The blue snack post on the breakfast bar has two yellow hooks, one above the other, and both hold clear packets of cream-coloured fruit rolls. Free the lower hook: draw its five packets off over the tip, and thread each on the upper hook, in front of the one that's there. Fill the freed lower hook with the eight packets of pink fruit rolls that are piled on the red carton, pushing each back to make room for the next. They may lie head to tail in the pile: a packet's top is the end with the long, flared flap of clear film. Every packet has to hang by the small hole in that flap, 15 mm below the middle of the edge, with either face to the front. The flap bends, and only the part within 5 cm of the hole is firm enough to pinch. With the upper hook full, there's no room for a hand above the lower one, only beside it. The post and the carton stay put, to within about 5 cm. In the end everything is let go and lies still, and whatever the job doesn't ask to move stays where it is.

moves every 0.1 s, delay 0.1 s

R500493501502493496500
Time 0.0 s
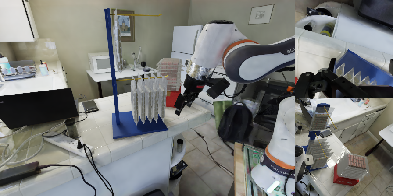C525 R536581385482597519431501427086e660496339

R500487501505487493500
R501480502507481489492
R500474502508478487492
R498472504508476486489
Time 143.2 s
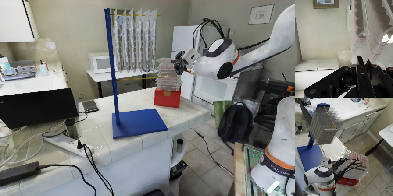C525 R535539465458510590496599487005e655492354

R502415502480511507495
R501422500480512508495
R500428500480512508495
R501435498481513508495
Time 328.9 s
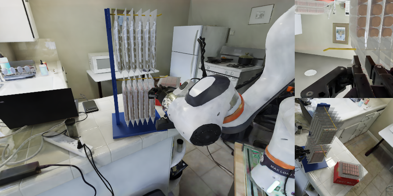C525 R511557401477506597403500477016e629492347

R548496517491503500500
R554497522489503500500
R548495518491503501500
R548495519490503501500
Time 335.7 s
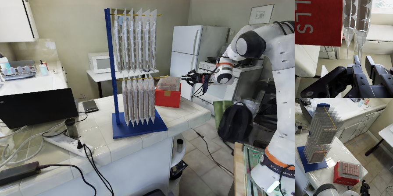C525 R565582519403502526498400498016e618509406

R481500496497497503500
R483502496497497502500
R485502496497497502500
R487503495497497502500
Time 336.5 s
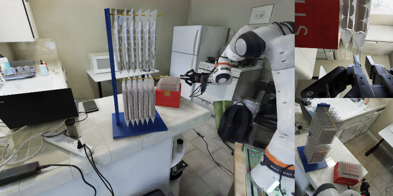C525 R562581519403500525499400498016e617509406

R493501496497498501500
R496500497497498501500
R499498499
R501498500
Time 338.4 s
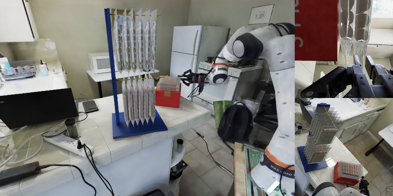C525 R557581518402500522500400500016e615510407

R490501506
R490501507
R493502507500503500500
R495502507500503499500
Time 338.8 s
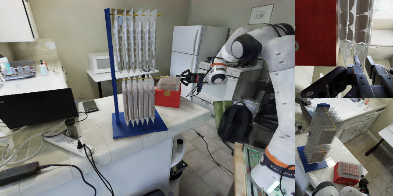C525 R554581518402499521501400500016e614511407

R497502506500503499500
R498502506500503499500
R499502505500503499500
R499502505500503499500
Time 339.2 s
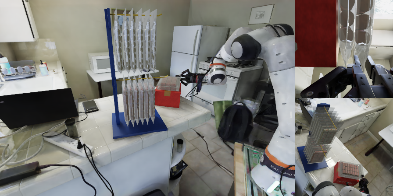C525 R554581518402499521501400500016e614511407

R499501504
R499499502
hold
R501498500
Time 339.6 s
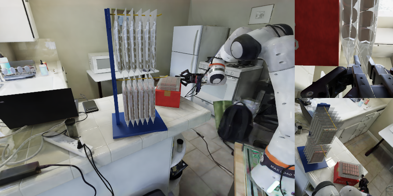C525 R553582520403500523500400501016e613511407

R502498500
R502498499
R502498499
R502498499
R501498499
R501498499
R501498499
R500499498
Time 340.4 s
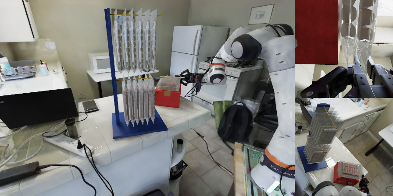C525 R554582520403500523500400500016e614511407

hold
R500501498
R500501498
R501501498
R501501499
R501501499500500500484
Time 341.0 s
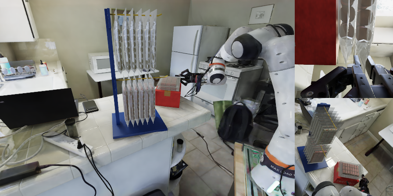C525 R553581520403500523500400500016e614511407

R501501498500500500484
R500501498500500500487
R500501498500500500495
R500501498500500500495
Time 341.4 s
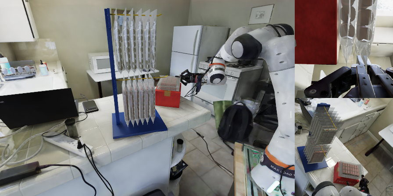C525 R554582520403500523500400500005e614511407

R500501498500500500495
hold
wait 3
R499484499505500498495
R499467499510500497495
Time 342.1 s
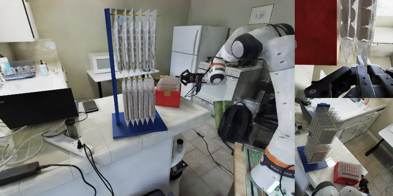C525 R554582520403500524500400500005e614510406

R498443497515500494495
R498424495519501492495
R498412493520502489495
R499408490519503488495
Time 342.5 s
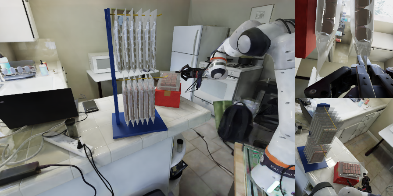C525 R553569519403503524494401485005e618505400

R498408488517504485495
R498411488516505483495
R492416490514507481495
R487419492511509480495
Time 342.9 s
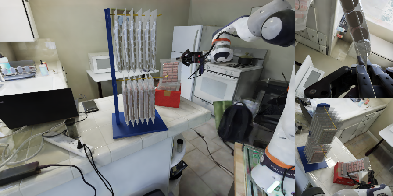C525 R552544516405515529476409467005e626496385

R474427498508511480495
R462433504507513480495
R454448510505513483495
R449461514503513485495
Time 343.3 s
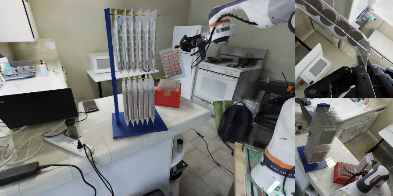C525 R545523513416535542449424460005e632492375

R448472517501512487495
R459481519500510491495
R458484521500510492495
R456486522501512491495
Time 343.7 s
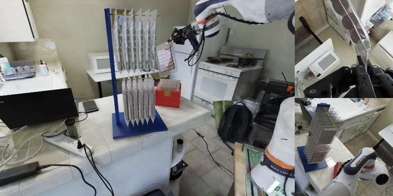C525 R534517512424543549437432463005e628493375

R451485521501513489495
R456486518501511492495
R456486507503511490495
R459487498504512487495
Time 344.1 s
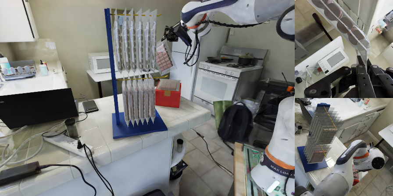C525 R523516514434551556426441467005e622494377

R467488497504511489495
R479488486505510490495
R493490478505508490495
R504491470506508489495
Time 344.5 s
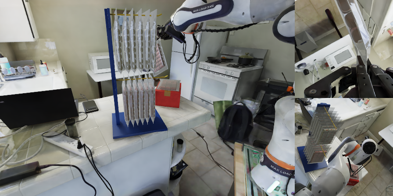C525 R514514509446556563417454470005e619495376

R508493474503506493495
R516497468501505494495
R524499465501504494495
R527500460501504493495
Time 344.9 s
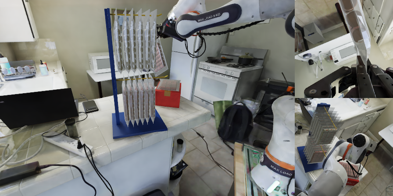C525 R514512501454556569411465469005e624493373

R524501464500504495495
R524501463500504495495
R526501462502504495495
R528502461503505494495
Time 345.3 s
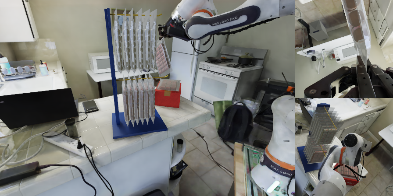C525 R520512487459556572409474468005e637491368

R526502469502505495495e530499481
R528503471502505496495e529500479
R530503472504506496495
R532505469505507495495
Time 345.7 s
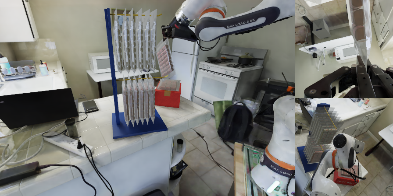C525 R525513475462555574408481466005e647491363

R529505476504507496495
R528506475504507497495
R529507474506508498495
R529510471507508498495
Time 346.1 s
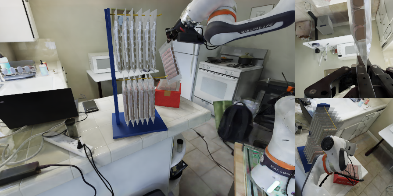C525 R529515464465553577407488466005e654492358

R526508478505508499495
R525511478507508500495
R525513479508508501495
R524516476510508501495
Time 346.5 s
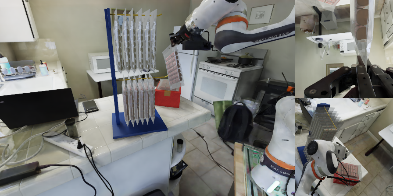C525 R533520452468547582406495467005e661494351

R522513483508508502495
R520515484510508503495
R518517484511508504495
R517520482513508504495
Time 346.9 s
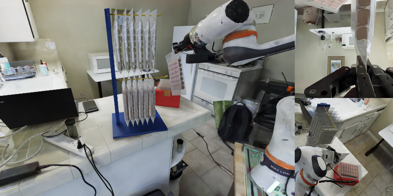C525 R536527442470539587405499468005e666497345

R515515487511508505495
R512516488512507506495
R509516489513507507495
R507519487514507507495
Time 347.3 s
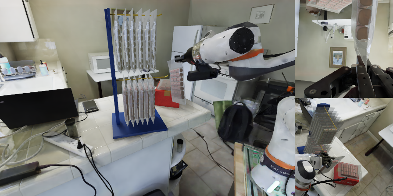C525 R538536434472530591405502470005e667498341

R505513491512506507495
R499513491512506508495e482496491
R494511492513506508495e474492495
R490511492513505508495
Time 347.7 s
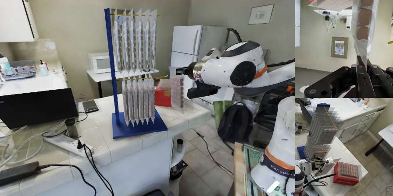C525 R539546426473516595404504472005e665498337

R487511494511505508495
R487505499508504508495
R484499502506504507495
R482494504505504507495
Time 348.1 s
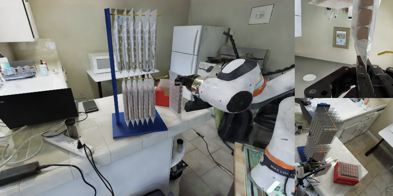C525 R537553422474508596404505473005e660496336

R481491504504503507495
R480489505503503507495
R479488506503503507495
R479487506503503507495
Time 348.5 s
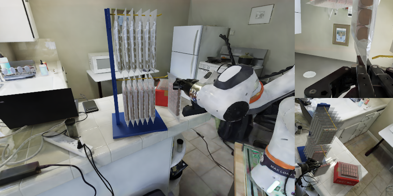C525 R535556420474505596404505473005e655495338

R479487506503503507495
R480488506503503507495
R482487507502504506495
R484486508501504506495
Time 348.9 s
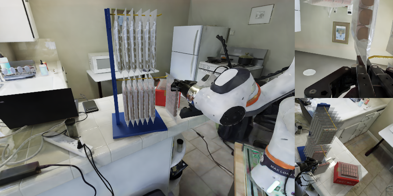C525 R533556419473502596404505473005e652494339

R486485509501503506495
R488484509501503507495
R489484509501503507495
R489484509501503506495
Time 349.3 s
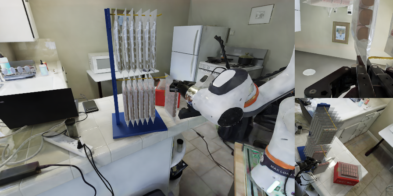C525 R532556419474502597404504474005e649493340

R490487508501503505495
R491491506500502503495
R494496503
R497499501
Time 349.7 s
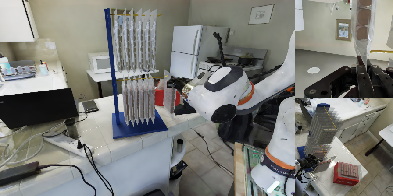C525 R529553421476500597403501476005e647493341

hold
R503500500
R503499499
R503499499
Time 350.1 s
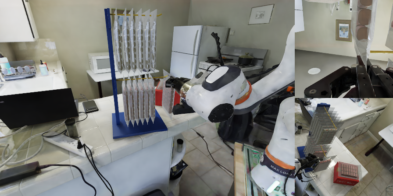C525 R528553421477501597403500477005e646492342

R503499499
R503499499
R503499499
R503499499
R503499499
R501499498
R499499497
R496500496
R493500495
R491501495
R488501495
R485502495
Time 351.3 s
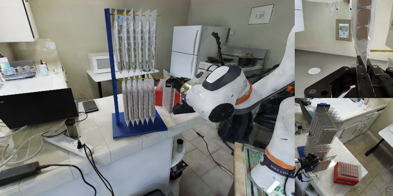C525 R528553421476500597403500476005e646492342

R482504495
R483505496
R482506496
R482507497
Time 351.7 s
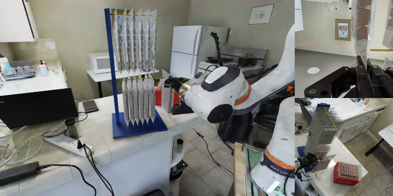C525 R526553420476500597403500476005e644492342

R481507497
R483506497
R483506497
R483505497
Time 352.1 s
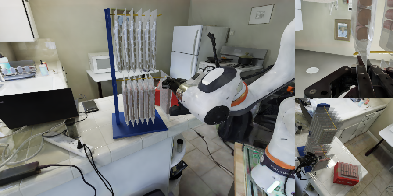C525 R524554420476500597403501476005e642492344

R485504497
R487504498
R489504499
R490504499
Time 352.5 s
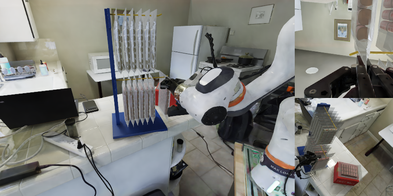C525 R522554419476500597403501476005e640491345

R492504499
R494503500
R497502501
hold
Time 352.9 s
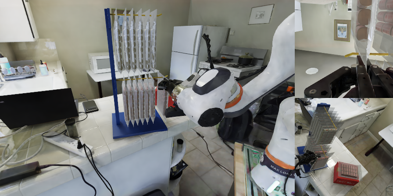C525 R520555419476500597403500476005e637491346

R501500502
R502499501
R502500501
hold
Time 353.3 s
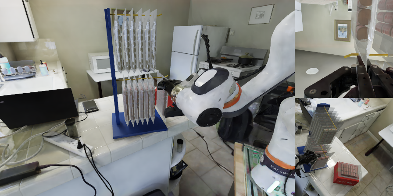C525 R520555419477500597403500477005e636491346

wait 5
R499500499
R497500498
R491500497
R484500496
R479500495
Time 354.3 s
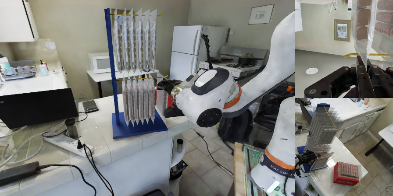C525 R519555418476500597403500476005e636491346

R475501496
R477502498
R480503498
R486503500
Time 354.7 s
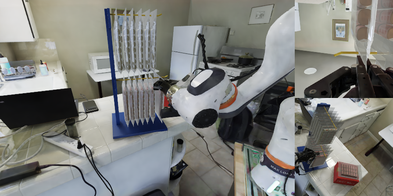C525 R514555417475500597403500475005e632491348

R491502501
R494500501
R496500501
R496500501501501500514
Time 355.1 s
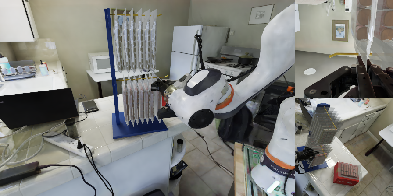C525 R512555417475500597403499475005e630491350

R497501501501501500511
R497501500500501500510
R498506500
R500507500
